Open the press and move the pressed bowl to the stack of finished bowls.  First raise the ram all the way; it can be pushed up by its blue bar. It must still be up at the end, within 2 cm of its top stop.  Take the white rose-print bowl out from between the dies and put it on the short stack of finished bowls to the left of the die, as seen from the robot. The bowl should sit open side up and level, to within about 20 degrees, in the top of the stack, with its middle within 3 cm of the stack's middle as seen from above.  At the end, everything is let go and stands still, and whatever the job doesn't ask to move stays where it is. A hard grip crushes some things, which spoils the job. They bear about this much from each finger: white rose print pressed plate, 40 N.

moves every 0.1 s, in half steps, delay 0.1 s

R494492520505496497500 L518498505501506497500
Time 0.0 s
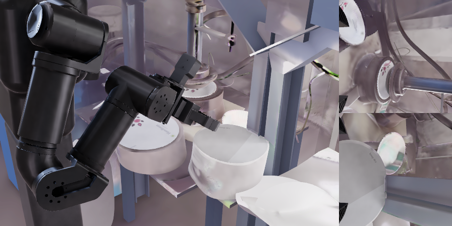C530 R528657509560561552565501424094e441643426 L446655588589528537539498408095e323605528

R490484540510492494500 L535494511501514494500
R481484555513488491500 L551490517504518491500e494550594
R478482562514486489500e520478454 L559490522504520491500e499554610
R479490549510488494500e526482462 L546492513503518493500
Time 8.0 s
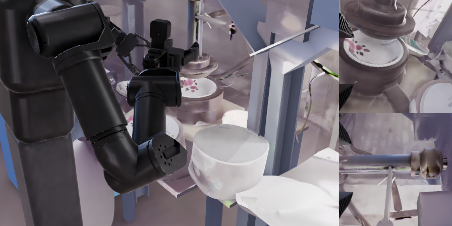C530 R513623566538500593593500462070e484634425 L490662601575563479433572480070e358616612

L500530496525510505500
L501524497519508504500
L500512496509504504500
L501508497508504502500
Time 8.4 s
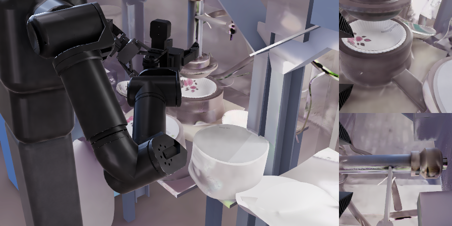C530 R513623566538500593593500462070e484634425 L490668601571569485430571496070e361616613

L502512499511504502500
L501514497511504502500
L501512497511504502500
L501512497511504502500
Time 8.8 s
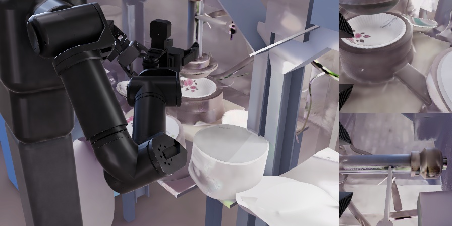C530 R513623566538500593593500462070e484634425 L490670601569572489428570504070e362617613

L502512496510504501500
L501508497506502501500
hold
hold
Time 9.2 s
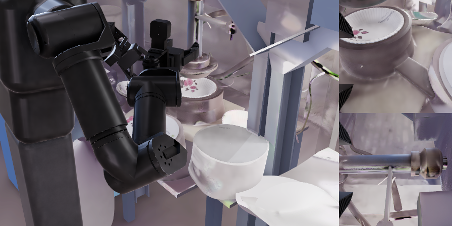C530 R513623566538500593593500462070e484634425 L490673600568573491427568509070e363618612

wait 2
L521512499
L538524497
L549532495
L553536497
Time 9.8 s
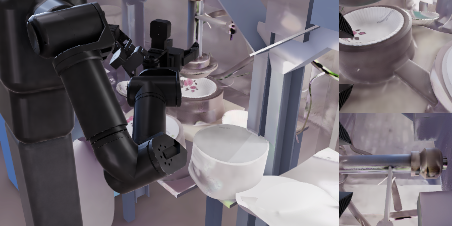C530 R513623566538500593593500462070e484634425 L495676600568573492428568509070e368623611

L546540497500502507500
L537540498500502512500
L531536499503500512500
L523538499502500515500
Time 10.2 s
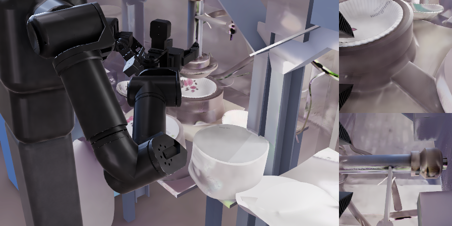C530 R513623566538500593593500462070e484634425 L503684599564577492424564510070e378629608

L503528501501500509500
L484518505
L474508505
L476498503
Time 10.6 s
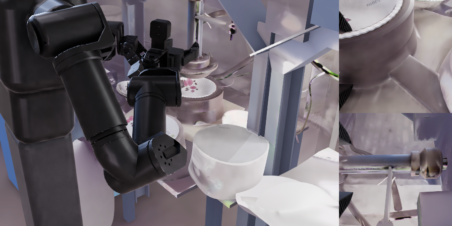C530 R513623566538500593593500462070e484634425 L504688599560580492421561510071e381630608

L474490507
L469488508
L468486509
L468486509
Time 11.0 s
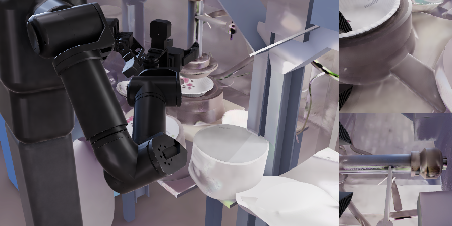C530 R513623566538500593593500462070e484634425 L500684599561579492422561511071e377628609

L466486510
L466484510
L478480507499498503478
L490474504499500503478
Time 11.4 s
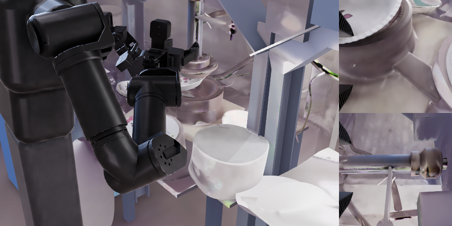C530 R513623566538500593593500462070e484634425 L495679600561579492422561510070e373625611

L501474502501500502462
L505478504501500502472e508506497
L510482501501500502462
L513484501501498502473
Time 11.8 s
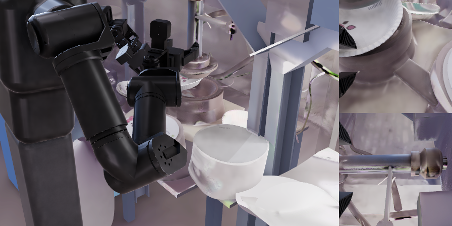C530 R513623566538500593593500462070e484634425 L496673600560579492421561511031e373624611

L510490501501498502474
L506496501500500500484
L498500501499500503493
L495504503
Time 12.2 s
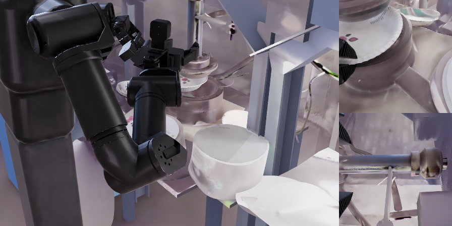C530 R513623566538500593593500462070e484634425 L499670599561579492422561510005e375625611

L486498504500500500500
L479494504500500496500
L466494510
L456494514499498498496
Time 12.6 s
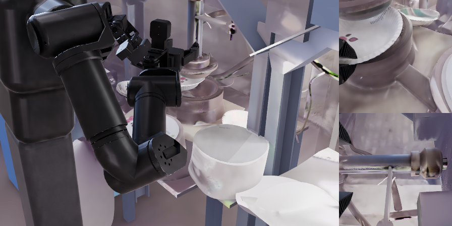C530 R513623566538500593593500462070e484634425 L496670600562578492422562510005e372623612

L454496517499496498496
L459502514
L465504513
L477502508501498502496
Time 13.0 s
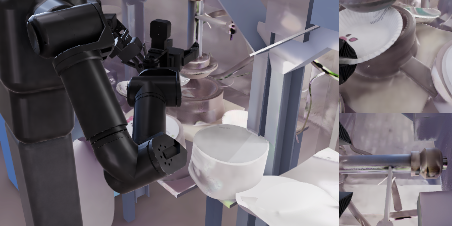C530 R513623566538500593593500462070e484634425 L488669603563578493423563509005e363617613

L480500506
L482500505
L484502508
L485502507500498500496
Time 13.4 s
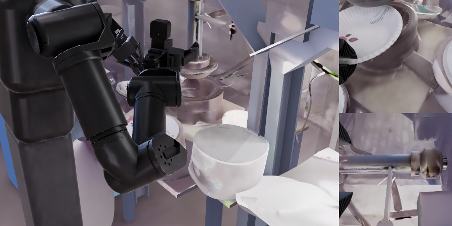C530 R513623566538500593593500462070e484634425 L484669604562578493423563508005e360613614

L485500507
L484500505
L487500506
L492502503
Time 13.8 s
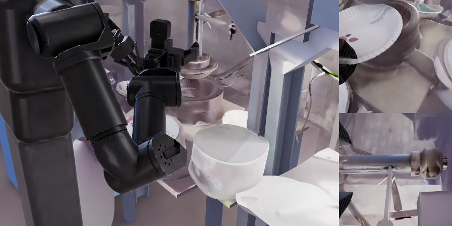C530 R513623566538500593593500462070e484634425 L481669605562578494423563508004e357610615

hold
hold
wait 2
L482500521502496503496
L465500542503492508496
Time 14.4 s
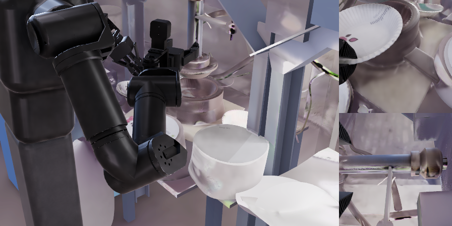C530 R513623566538500593593500462070e484634425 L480669606562578494422562507004e356608615

L455502552504492510496
L453504553504492510496
L458506546504494510496
L458512546504494510496
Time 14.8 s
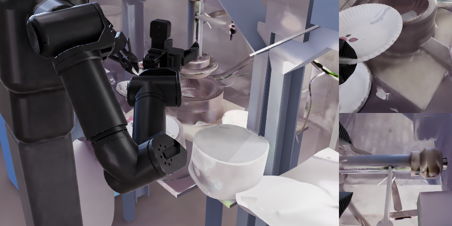C530 R513623566538500593593500462070e484634425 L472669616558582499418558504004e353597618

L454520551502492511496
L462522541502494511496e485500491
L467528530501496509496
L476524530502496506496
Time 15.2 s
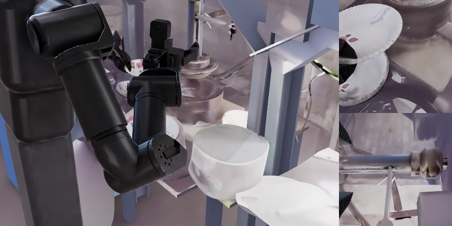C530 R513623566538500593593500462070e484634425 L464672625552585503415552502004e351589619

L476522530500496507496
L481520522499496506496
L485516517
L488514510
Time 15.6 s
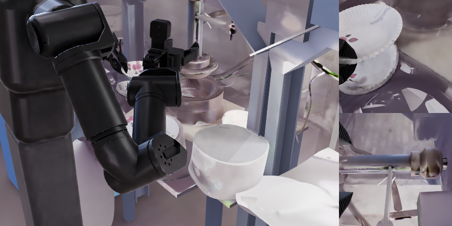C530 R513623566538500593593500462070e484634425 L460676630549587505413549500004e350590619

L490512511499498503496
L490510511e505492504
L491510513
L490512511499498503496
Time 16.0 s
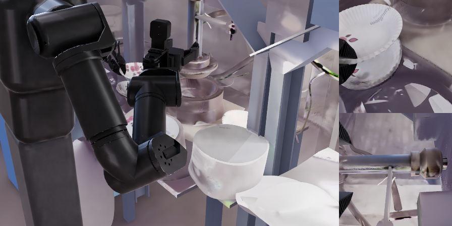C530 R513623566538500593593500462070e484634425 L458678632548588505412548499004e350590619

L491510508
L496506505
hold
hold
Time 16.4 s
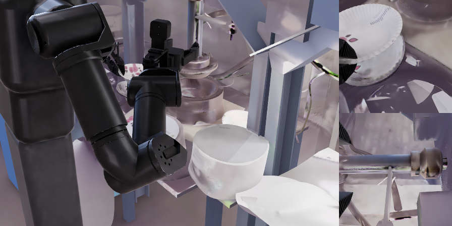C530 R513623566538500593593500462070e484634425 L457680633547588505412547498004e351589619

hold
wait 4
L498510501500500504496
L497522502500500507496
L493526504502502511496
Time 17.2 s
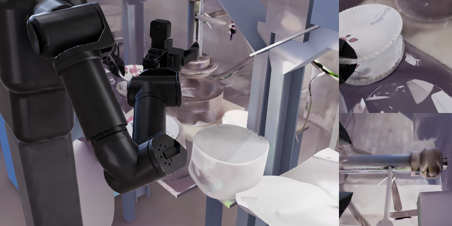C530 R513623566538500593593500462070e484634425 L457681633546588505412547497004e354585621

L487536501501502513496
L489534498499500510496
L493526500500500507496
L500512500499500503514
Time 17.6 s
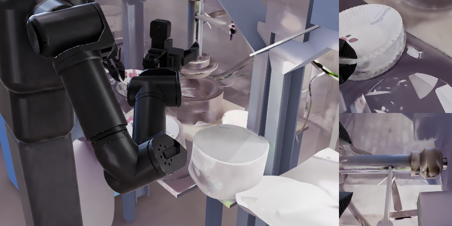C530 R513623566538500593593500462070e484634425 L456686634540591505409541498004e366573627

L506500501501500502509
L504496500500500500518
L498496497500500500513
L485494495498500501517
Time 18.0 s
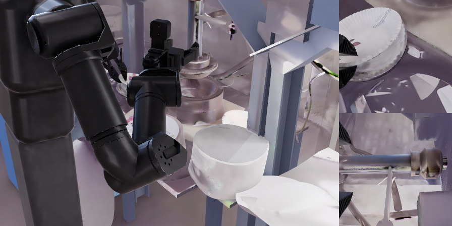C530 R513623566538500593593500462070e484634425 L457687634540592506408540498018e367573627

L479492497498500501511
L472486497500500500512
L466480495499502498508
L470468491497500495512
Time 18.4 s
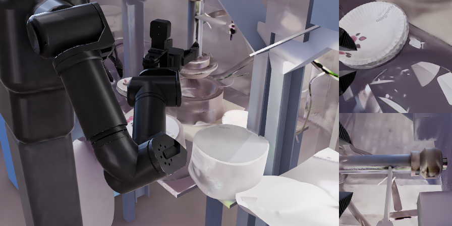C530 R513623566538500593593500462070e484634425 L451685634538592505408538498033e359575624

L459458507504500500509
L455458500502502503513
L458456494499500503510
L470454498500500500512
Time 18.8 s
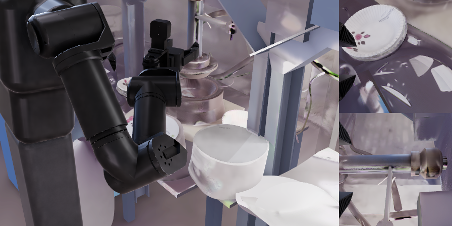C530 R513623566538500593593500462070e484634425 L443677634540592505408540497046e361558623

L475460495500502500508
L486478497500502500505
L495494496
L498502494
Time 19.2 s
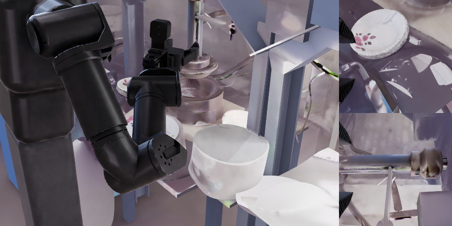C530 R513623566538500593593500462070e484634425 L439670634540592505408540498055e362547619

hold
hold
hold
hold
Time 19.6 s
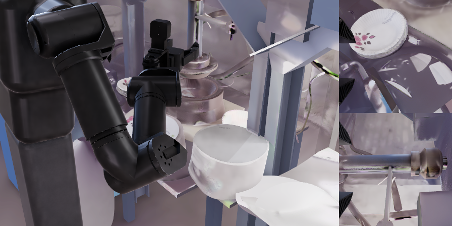C530 R513623566538500593593500462070e484634425 L439670633540592505408540498055e362547619

hold
hold
hold
hold
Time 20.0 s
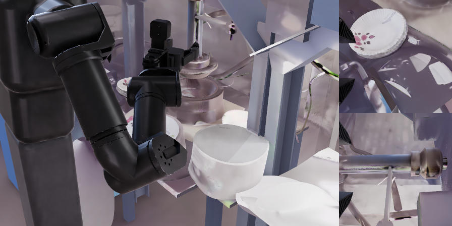C530 R513623566538500593593500462070e484634425 L439670633540592505408540498055e362547619

hold
hold
hold
hold
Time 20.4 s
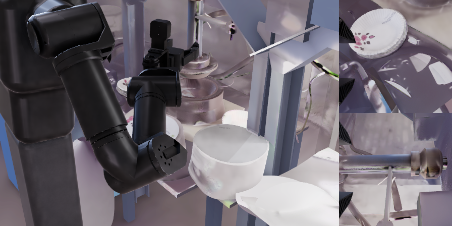C530 R513623566538500593593500462070e484634425 L439670633540592505408540498055e362547619

done
